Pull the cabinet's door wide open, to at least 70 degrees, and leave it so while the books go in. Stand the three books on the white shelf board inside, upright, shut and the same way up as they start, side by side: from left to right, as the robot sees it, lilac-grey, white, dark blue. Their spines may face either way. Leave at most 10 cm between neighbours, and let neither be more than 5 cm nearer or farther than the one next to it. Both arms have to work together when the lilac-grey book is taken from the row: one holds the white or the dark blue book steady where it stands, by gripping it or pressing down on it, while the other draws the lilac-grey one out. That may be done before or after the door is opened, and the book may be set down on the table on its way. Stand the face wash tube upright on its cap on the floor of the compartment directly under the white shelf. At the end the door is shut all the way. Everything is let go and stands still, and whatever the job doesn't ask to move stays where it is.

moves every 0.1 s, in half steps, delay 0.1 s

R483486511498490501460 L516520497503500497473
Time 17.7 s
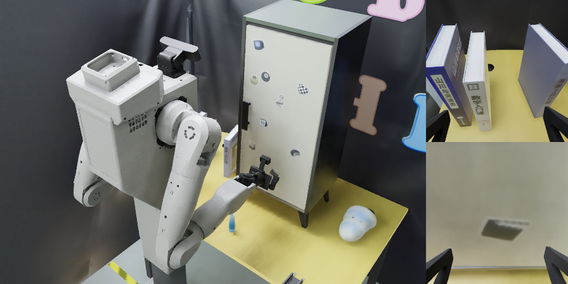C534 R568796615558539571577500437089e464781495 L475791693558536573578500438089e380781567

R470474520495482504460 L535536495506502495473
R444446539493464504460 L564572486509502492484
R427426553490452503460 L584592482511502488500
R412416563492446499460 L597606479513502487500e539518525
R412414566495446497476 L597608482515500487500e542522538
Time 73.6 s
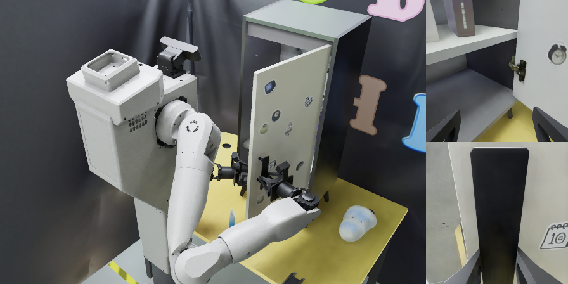C534 R547735540440507580580500560031e486749447 L548790607600507505505499400069e388785628

R495508494 L386610476502520512500
R496508493 L388612479502522512500
R496508493 L395618481503522513500
R495508494 L396626485502520514500e438470507
R495508494 L414630491503518513500e458482496
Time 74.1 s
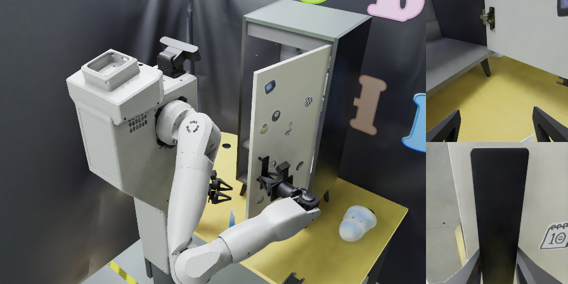C534 R547735540440507580580500560031e486749447 L522815600598515486486500401069e368778634

R496508493 L427636491502516512500
R496508493 L446622498502514512500
R495508494 L464600507502512509500
R495508494 L480566507501508504500
R496508493 L491540505501504502500
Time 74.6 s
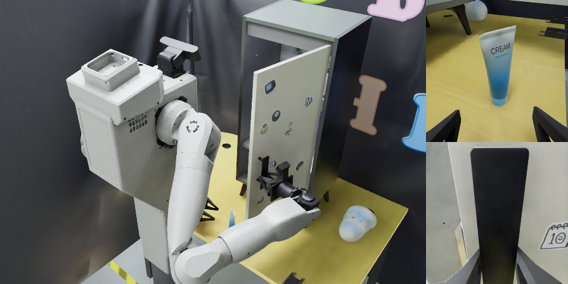C534 R547735540440507580580500560031e486749447 L506844600593524474473499404069e364776634

R496508493 L499516498
R495508494 L501504494
R495508494
R496508493
R495508494
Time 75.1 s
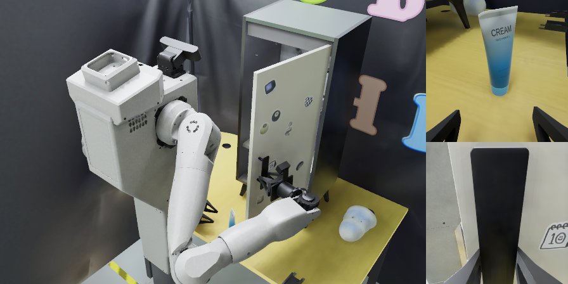C534 R547735540440507580580500560031e486749447 L506848600593524473472499404069e366777633

R495508494
R496508493
R496508493
R496508493 L516504492
R495508494 L534508485
R495508494 L565510475
R496508493 L584512466
R496508493 L584512469
R495508494 L578510474
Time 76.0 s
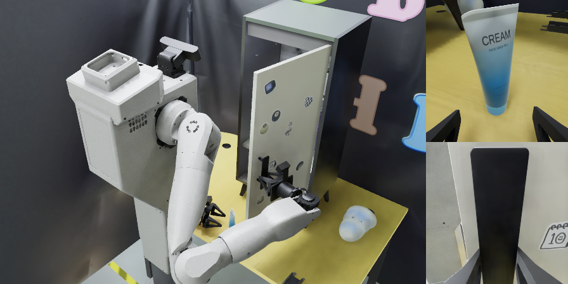C534 R547735540440507580580500560031e486749447 L517850595593524473472499404069e374781629

R495508494 L552510485
R496508493 L533510493e529512478
R496508493 L513506497501500502495e508506485
R496508493 L503508503500498503495
R495508494 L496506501500498503491
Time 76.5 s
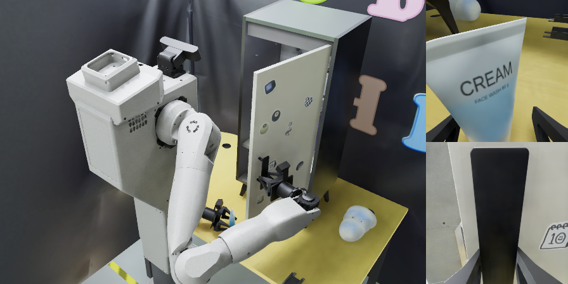C534 R547735540440507580580500560031e486749447 L528851591593523472471499404066e384786625

R495508494 L495506504501498502491
R496508493 L497504505500500500491
R496508493 L498504507500500500491
R495508494 L497504505500498500491
R495508494 L498500504500498500491
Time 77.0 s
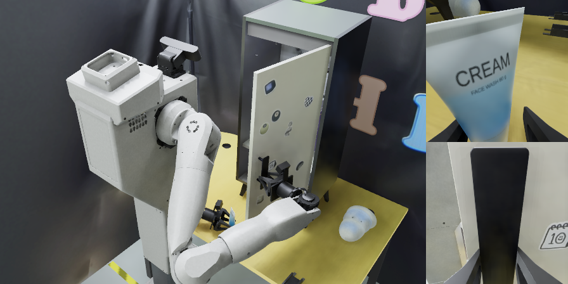C534 R547735540440507580580500560031e486749447 L528852591593524472471499404047e384786624

R496508493 L500500500500500500491
R496508493 L499500498498500501491
R496508493 L499500498500500500491
R495508494 L499500498500500500491
R495508494 L500500500500500500495
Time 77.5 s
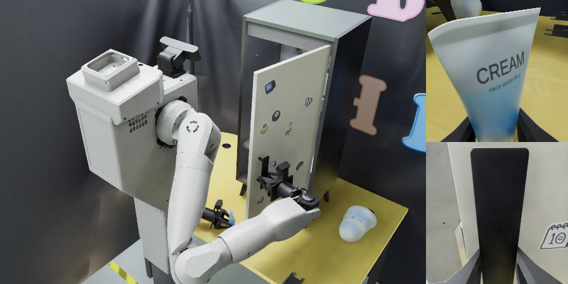C534 R547735540440507580580500560031e486749447 L528852591593524473472499404037e384786624

R495508494 L500500500500500500495
R496508493 L500478500500500500495
R496508493 L500458500500500500506
R495508494 L500448500
R495508494 L501456504
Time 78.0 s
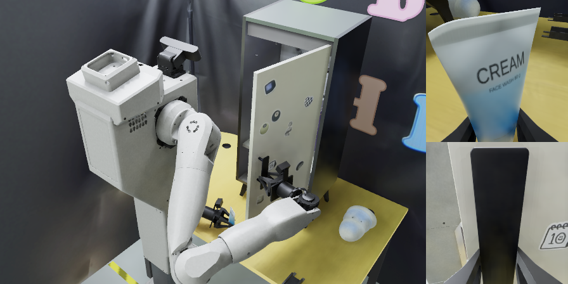C534 R547735540440507580580500560031e486749447 L527848590593525472471499404037e382785625

R496508493 L501476507
R496508493 L499490506
R495508494 L499498506
R495508494 L498498504
R496508493 L501498504
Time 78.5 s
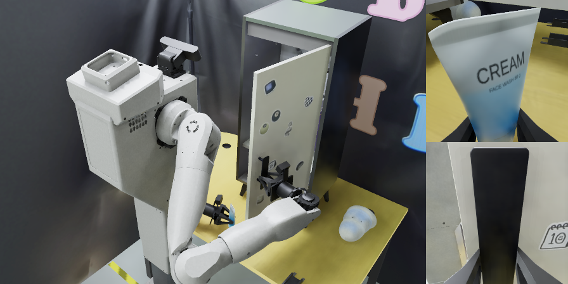C534 R547735540440507580580500560031e486749447 L527844590593524472471499404037e380784626

R495508494
R495508494
R496508493
R495508494
R495508494 L514482514500496500500
R496508493 L529466528500490500500
R495508494 L554436552500482500500
R495508494 L573414569500476500500
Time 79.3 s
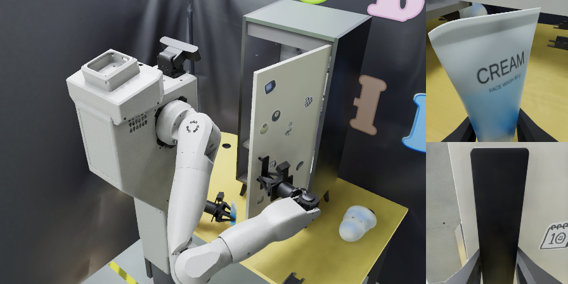C534 R547735540440507580580500560031e486749447 L530840595594525477476499403037e381784626

R496508493 L588400577500474497500
R496508493 L596392574501474494500
R495508494 L599402571499472496500e565520469
R495508494 L600412573499468498500e578522459
R496508493 L606434573499466498500
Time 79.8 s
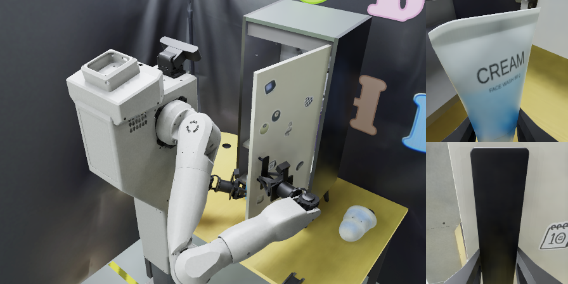C534 R547735540440507580580500560031e486749447 L553818621596526506506500400037e393787624

R496508493 L609448562497470497500
R495508494 L600480560499474498500
R495508494 L585504564499478498500
R496508493 L558522545502488499500
R496508493 L540532529500492500500e547500481
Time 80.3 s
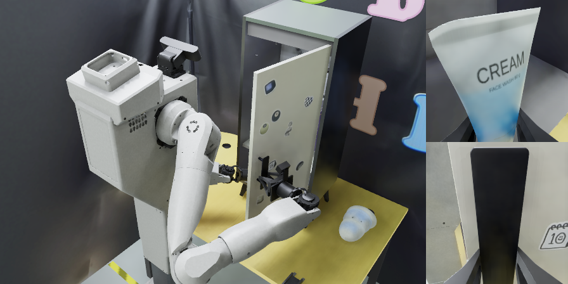C534 R547735540440507580580500560031e486749447 L572813633594524524525499403037e412790618

R495508494 L523532515e530500483
R495508494 L515530503
R496508493 L511514488
R495508494 L507506486
R495508494 L504504492501502502524
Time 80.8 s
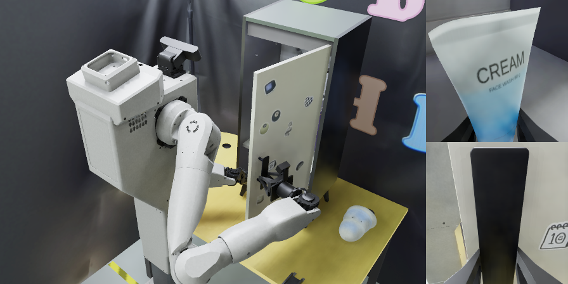C534 R547735540440507580580500560031e486749447 L576819638593524528529498404037e418790616

R496508493 L502504493501502502524
R496508493 L502504493501502502516
R495508494 L503502495
R495508494
R496508493
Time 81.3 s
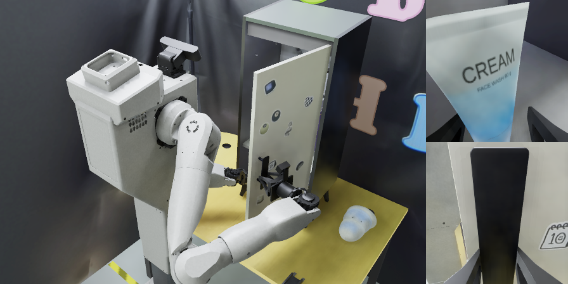C534 R547735540440507580580500560031e486749447 L576819637593524527528499404059e418790616

R495508494
R495508494 L479500494
R496508493 L458498488
R496508493 L435496481
R495508494 L418508483
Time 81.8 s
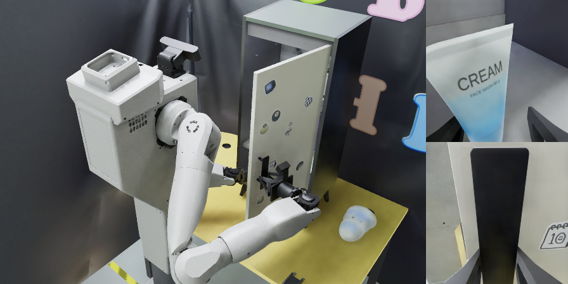C534 R547735540440507580580500560031e486749447 L574816635594522527528498404059e415790616

R495508494 L431514490
R496508493 L451512494
R496508493 L475506498
R495508494 L490498503
R495508494 L498496504
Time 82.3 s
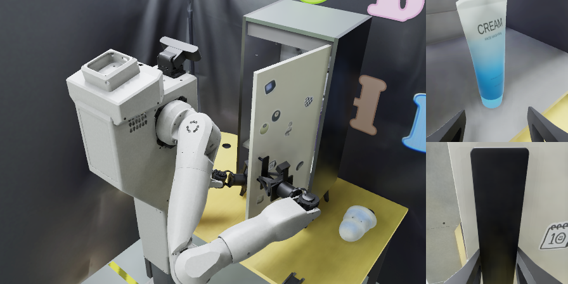C534 R547735540440507580580500560031e485749447 L562818632593525526528499404059e403790615

R496508493 L498500504
R496508493 L498500504
R495508494
R495508494
R496508493
R485508504499502498490 L480492498
R473508517499506498490 L459488498
R457508542497516500490 L420480494500504500500
R444508557497522500490e410534542 L387486496
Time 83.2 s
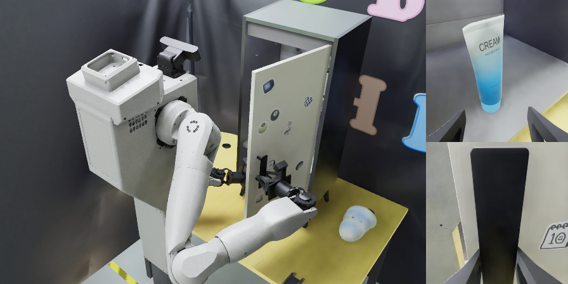C534 R544735543445507583583500555031e479751449 L557813631594522526527498404059e395789616

R433508579497526500490e394548563 L363494505501504504500
R430508597497530500490e383552582 L359498506
R430508613497534500490e382550593 L357504510e363454508
R438506619497536500490e381548607 L356508511e363446505
R446504626499536498490e389544614 L360516510
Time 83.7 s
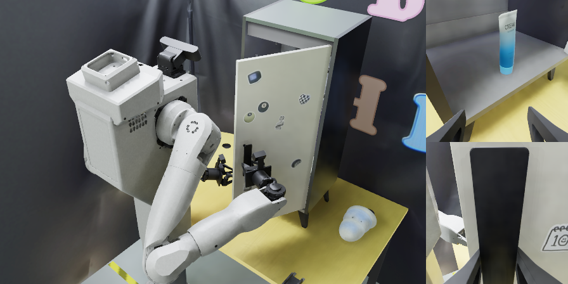C534 R532735561464507593593500536031e460758461 L528810633594523525526500403059e370782619

R451504635497536500490e398536612 L366518508
R464502637497538500490e414528600 L390516512
R474500631497536500490e436518582 L409514513
R490500616498532501490 L438510507
R497500609498528501490 L459504503e465474498
